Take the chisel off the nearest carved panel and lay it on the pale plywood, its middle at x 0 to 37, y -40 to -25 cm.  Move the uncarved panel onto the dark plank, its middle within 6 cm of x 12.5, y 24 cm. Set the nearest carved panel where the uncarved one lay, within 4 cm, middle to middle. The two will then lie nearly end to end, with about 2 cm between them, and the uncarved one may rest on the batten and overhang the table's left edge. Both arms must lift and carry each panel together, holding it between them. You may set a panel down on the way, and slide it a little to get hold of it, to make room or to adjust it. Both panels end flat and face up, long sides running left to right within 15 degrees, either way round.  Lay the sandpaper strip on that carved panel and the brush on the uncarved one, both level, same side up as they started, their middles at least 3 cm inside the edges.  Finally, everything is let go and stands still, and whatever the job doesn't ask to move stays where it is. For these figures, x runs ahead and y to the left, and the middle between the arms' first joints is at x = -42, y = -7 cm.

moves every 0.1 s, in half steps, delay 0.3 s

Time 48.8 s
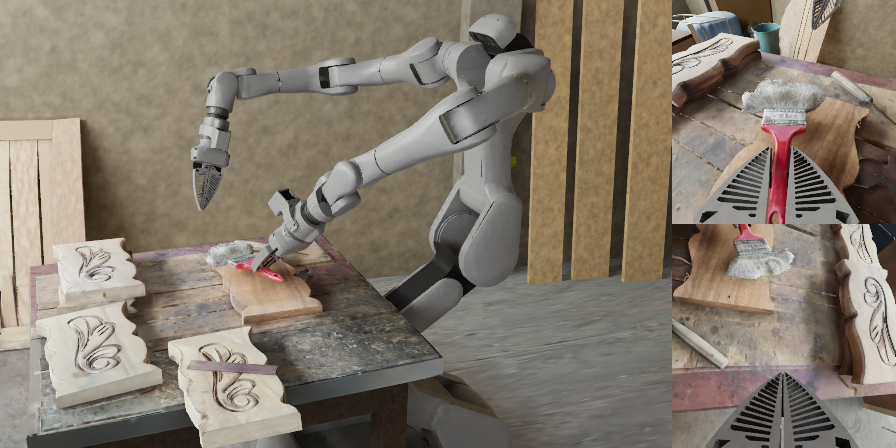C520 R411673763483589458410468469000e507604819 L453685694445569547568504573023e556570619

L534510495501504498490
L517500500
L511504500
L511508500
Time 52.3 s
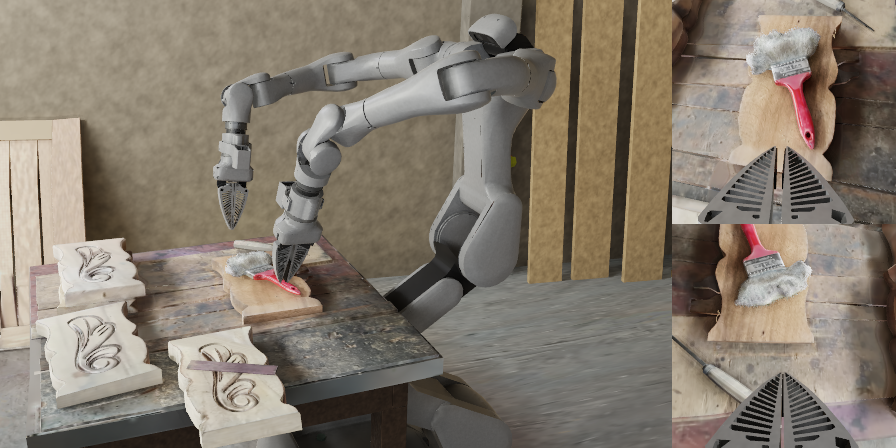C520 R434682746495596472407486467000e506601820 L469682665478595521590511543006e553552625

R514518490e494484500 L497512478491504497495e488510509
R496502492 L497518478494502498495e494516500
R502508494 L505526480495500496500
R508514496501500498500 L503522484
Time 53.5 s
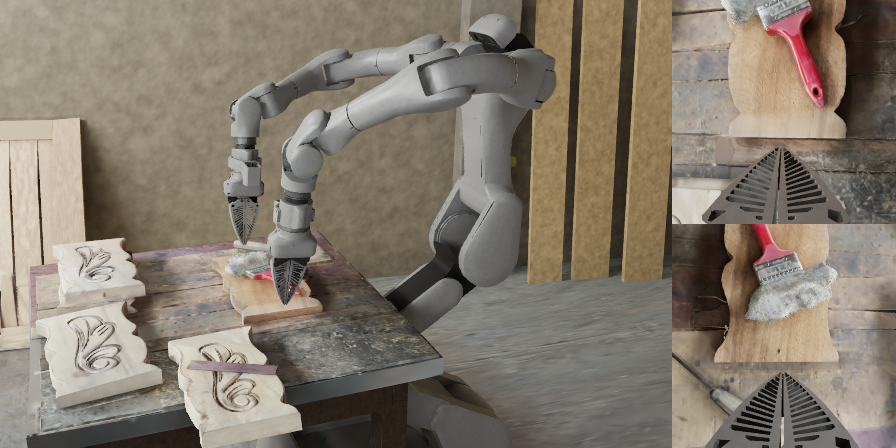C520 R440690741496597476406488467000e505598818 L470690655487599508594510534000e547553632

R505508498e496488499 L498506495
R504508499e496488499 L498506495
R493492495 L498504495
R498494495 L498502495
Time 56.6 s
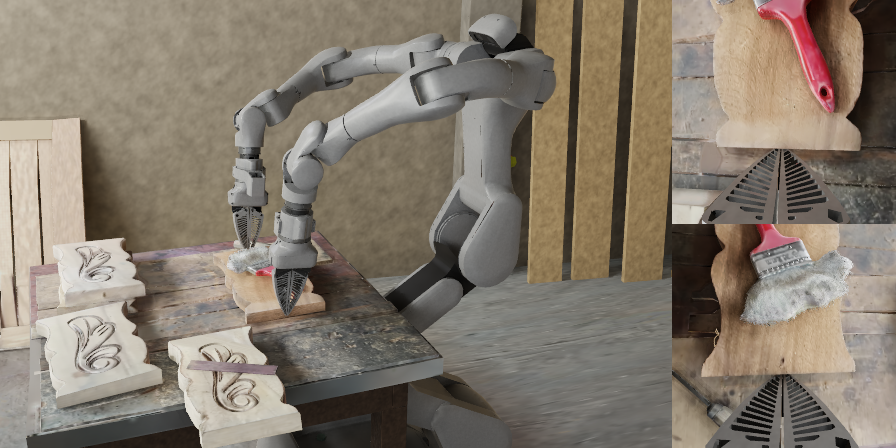C520 R444694739496597477406489468000e504597818 L471695657488599506593510534000e544557633

R513476488 L503476522
R511488487 L499484521
R508492488 L497488520
R508492488 L497490520
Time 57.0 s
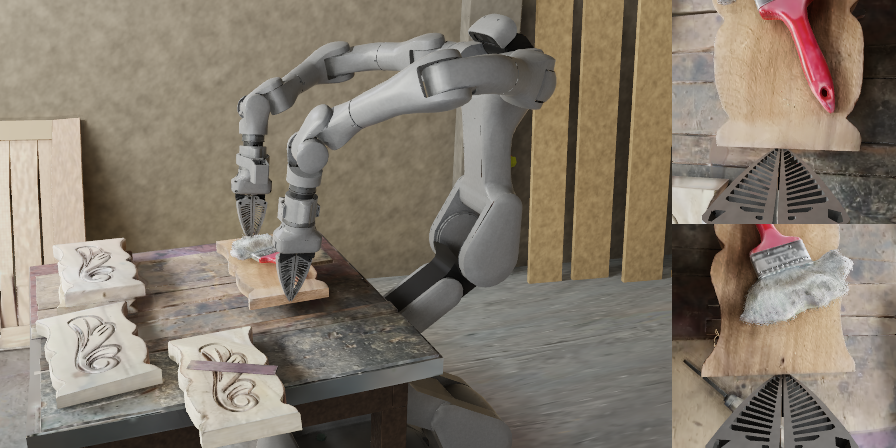C520 R446687740496597478406489468000e504594820 L473688658487599506593510535000e547553631

R508492488 L497490520
R508494488 L497490520
R508494488 L497490520
R508494488 L497490520
R508494488 L496490522
R508494488 L496490522
R508494488 L497490520
R508494488 L497490520
R508494488 L497490520
R508494488 L497490520
R510494482 L500490517
R512494479 L502490513
R522492455 L510488489
R532492433 L520488467
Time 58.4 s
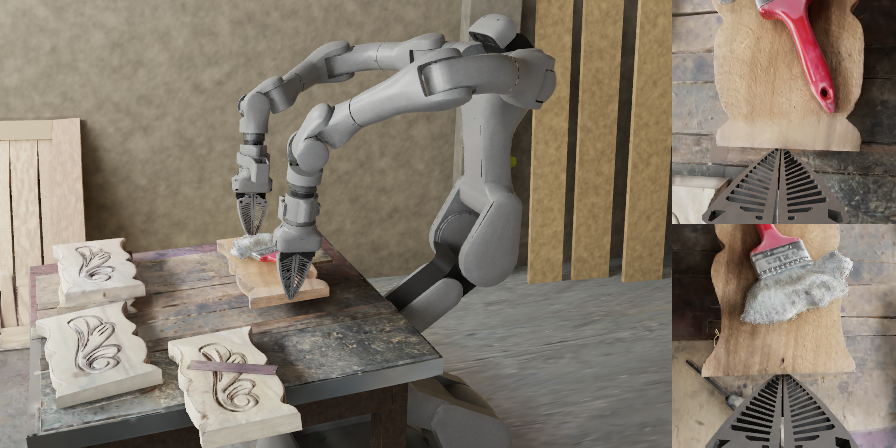C520 R446687740496597477406489468000e504593820 L473688658487599506593510535000e548552630

R536494422 L522488455
R539496420 L521488452
R537496424 L520486456
R537498424497496497500 L519488458
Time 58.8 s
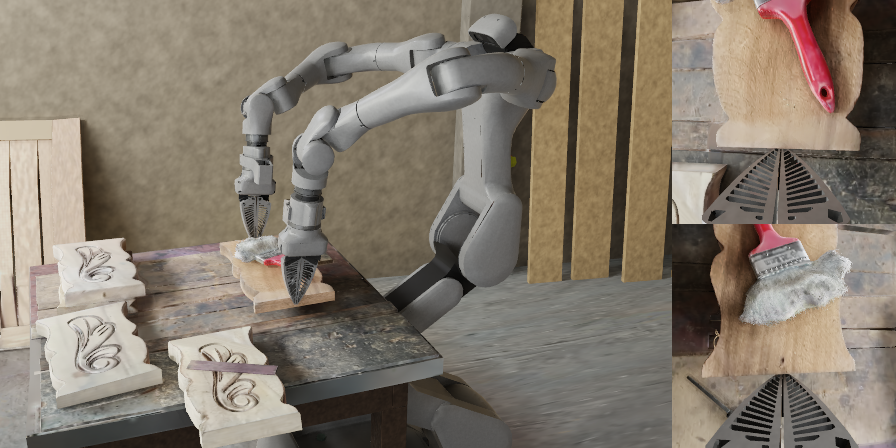C520 R450686731496597477406488468000e502594816 L477688649488599505593510535000e553552626

R536500422 L518490455e544506465
R535502423 L518490455e544510465
R534502421 L522498457
R535502419 L525500454
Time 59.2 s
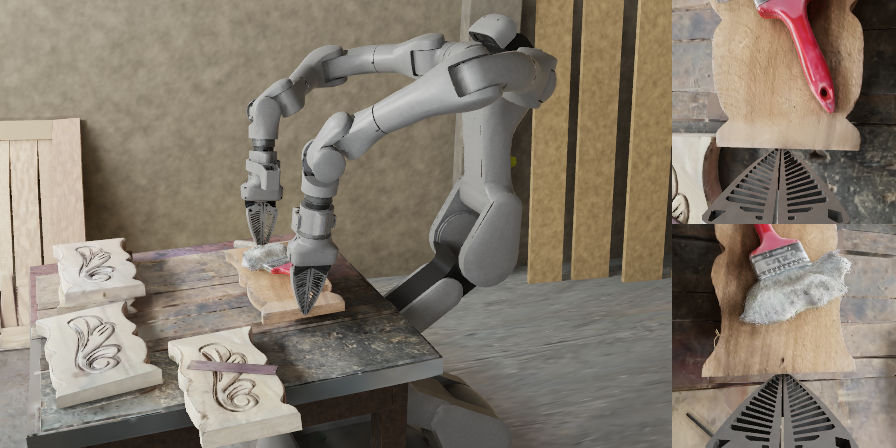C520 R455686717497597477406489468000e498595807 L482687635487599505593511534000e560551620

R535500419 L517494451
R535502419496498499500 L513492450
R536502417 L513492450
R537502420 L515494450
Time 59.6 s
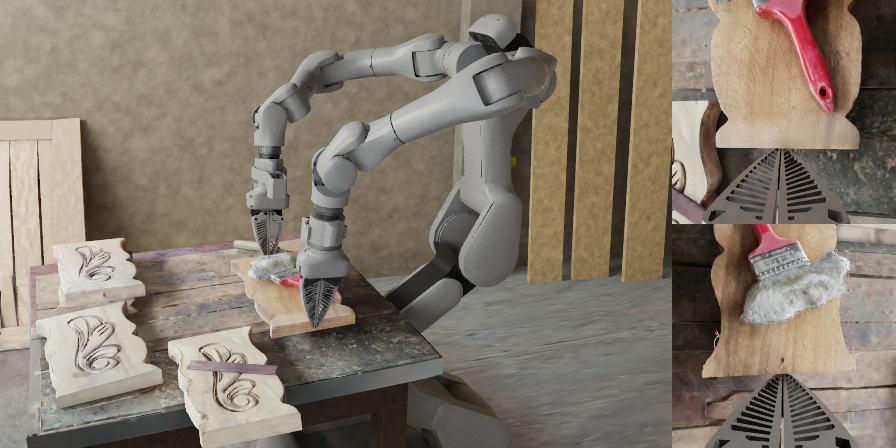C520 R459687705496597477406489468000e496597798 L487689624488599505593510534000e567553614

R537502420 L515494450e537516479
R537502418e508522435 L513494450e534520480
R537502418496496499500e510520436 L521502452
R539504418497496497500 L523504453
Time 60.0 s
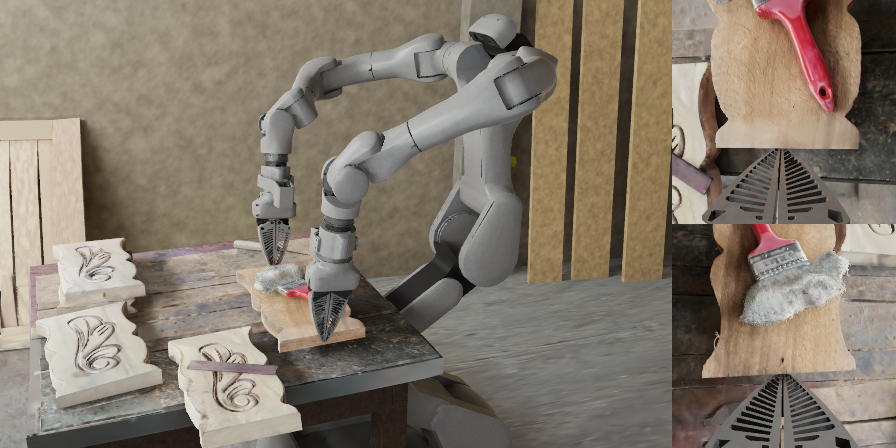C520 R464688690496597476406489469000e496600784 L492688608487599505593510534000e574555611

R537500420 L519500452
R537498418 L520500450
R537500418 L520502450
R536500415496496499500 L520502450
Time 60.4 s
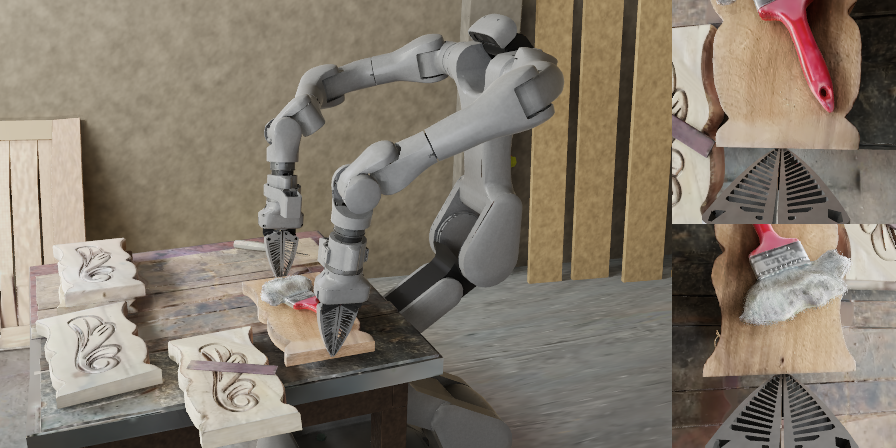C520 R469689676497597476406489468000e498603771 L497689594487599505593510534000e578558608

R535500419494496498500 L519502452
R532504420496496501500 L516508455
R530506428 L511510462
R524504449 L507508481
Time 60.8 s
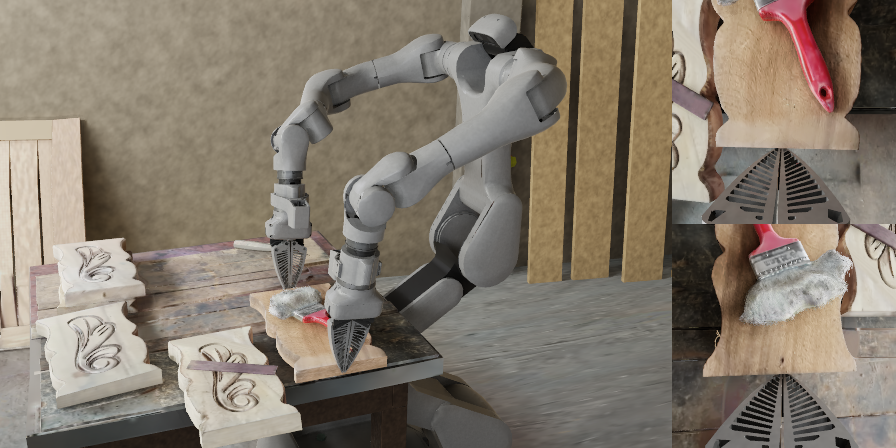C520 R474690664498597475406490468000e501603760 L502690582487599506593510535000e580560607

R517512470 L497510501
R511518481 L490516511
R509520486 L488516515
R508516488 L488514517
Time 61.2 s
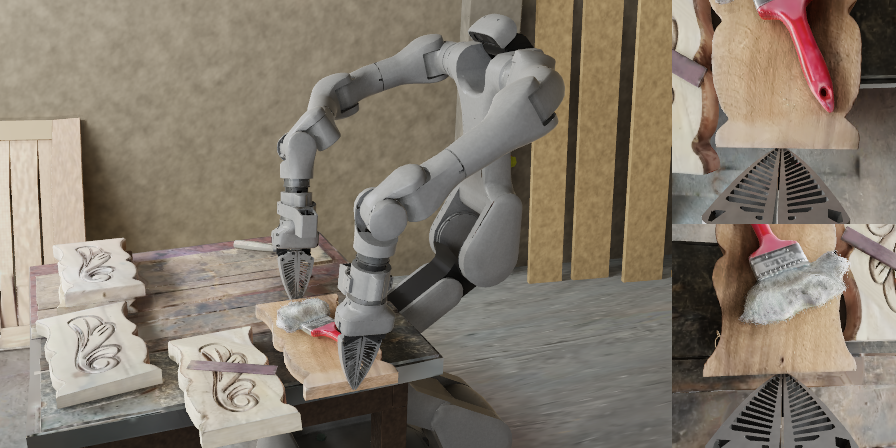C520 R478692654498597475406489468000e505604750 L506693573488599505593510535000e578563607

R505514491 L486510516
R505512491 L486508516
R506510496 L489506513
R503508499 L490504509
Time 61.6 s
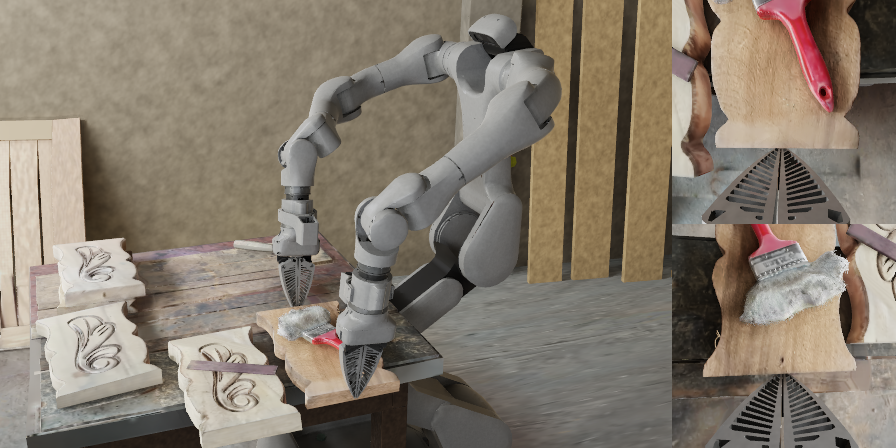C520 R478696653498597475406489468000e507606749 L506697572488599506593509534000e576566608

R501504503 L490500505
R501500504 L491498501
R497500508 L496496499
R497502509 L499498496
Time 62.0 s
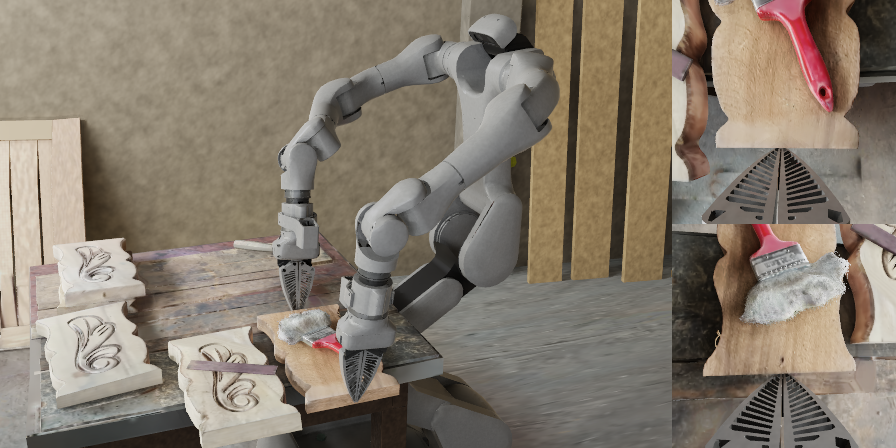C520 R478697654498597474406489468000e507607750 L506698572488599506594510534000e575567608

R494502511 L500498494
R496502511 L502500494
R497502508
R499502504
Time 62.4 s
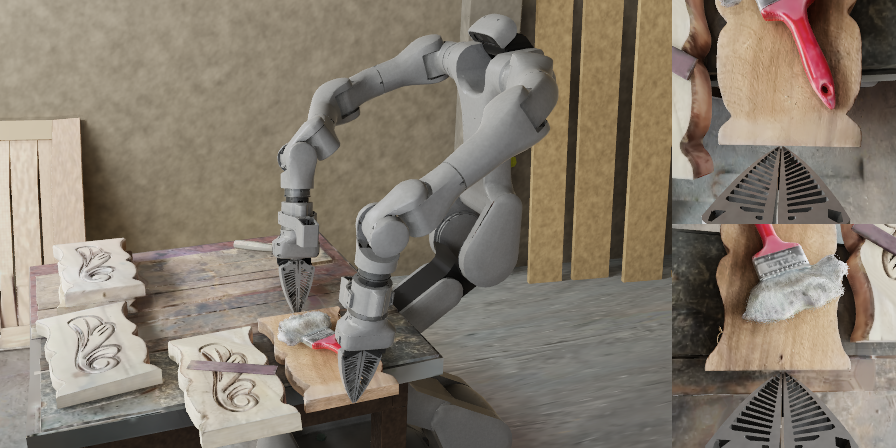C520 R478697655498596474406489467000e506607752 L506698571487599507594510534000e574568608

L497498503
L497498503
hold
hold
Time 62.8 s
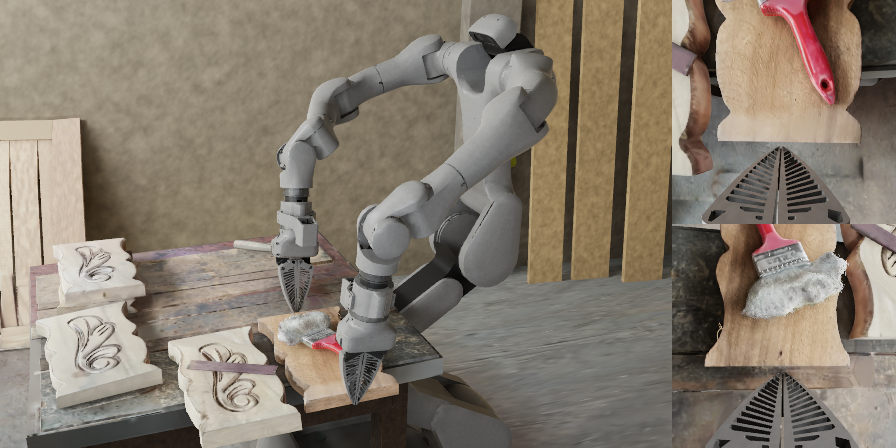C520 R477697656498596473406489467000e506608753 L506698570487599507594510534000e574568608

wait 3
R499496502 L500496500
R499494502 L500492500
R490474499497500501500 L494472494499500504500
R481456493496500505500 L487452489
R460444480492500512500 L469436474493500513500
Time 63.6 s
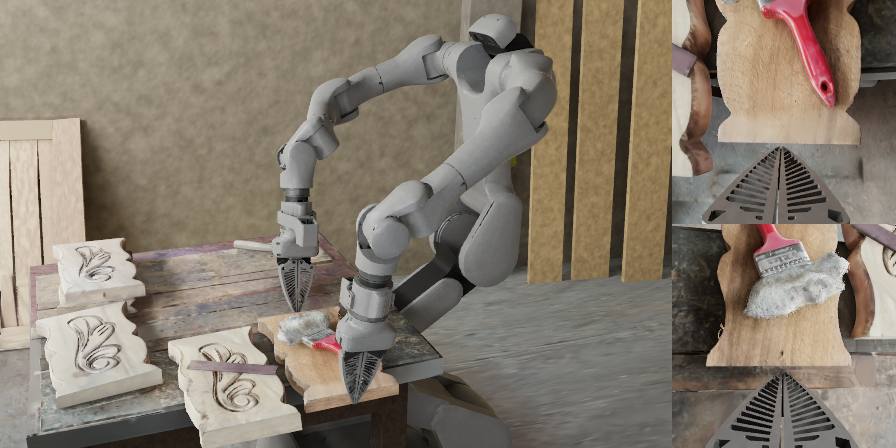C520 R478697656498596474406489467000e505607753 L506698570487599508594510534000e575567608

R446438468490498518500 L449430465488500521500
R434452464488498523500 L437444461487498530500
R436466460484496526500 L438464459487498531500
R461484473488496515500 L463482472491498520500
